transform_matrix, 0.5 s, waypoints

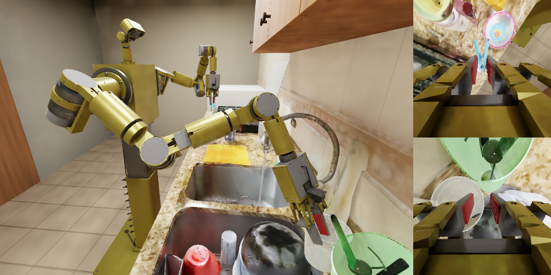R 716 -569 367, 41 -28 -87, -72 -69 -12, 29. L 371 469 501, -2 3 -100, -89 -46 0, 15. Camera 475 -983 763, -9 93 -34, 100 10 0
right matrix: 0.563 -0.716 0.413 0.716 -0.670 -0.688 -0.281 -0.569 0.485 -0.118 -0.867 0.367; gripper: 0.029
left matrix: 0.455 -0.890 -0.017 0.371 -0.890 -0.456 0.030 0.469 -0.035 0.002 -0.999 0.501; gripper: 0.015

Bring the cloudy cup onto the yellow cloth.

right matrix: 0.562 -0.716 0.413 0.716 -0.670 -0.687 -0.281 -0.569 0.485 -0.119 -0.866 0.347; gripper: 0.032
left matrix: 0.456 -0.890 -0.017 0.371 -0.890 -0.456 0.030 0.469 -0.034 0.001 -0.999 0.501; gripper: 0.009
